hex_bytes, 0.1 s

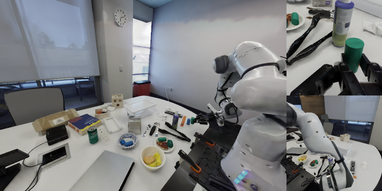R 477 507 770, -90 41 16, 15 -7 99, 28. Camera 611, 1 34 94, 100 -4 0

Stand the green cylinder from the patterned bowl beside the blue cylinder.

77C8258407ED802829FF1
